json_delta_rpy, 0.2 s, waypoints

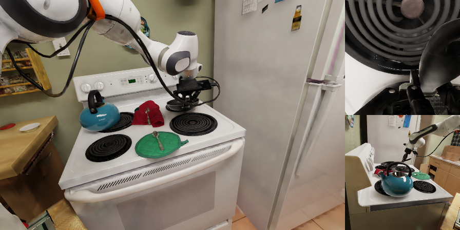R 732 56 93, 25 23 -94, -71 71 -2, 25. Camera 108 -381 394, 68 59 -43, 62 -78 -9

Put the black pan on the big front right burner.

{"arm": {"position": {"x": -62.4, "y": -72.6, "z": 10.9}, "rotation": {"roll": 1.7, "pitch": -0.5, "yaw": 3.1}, "grip": 0.00}}
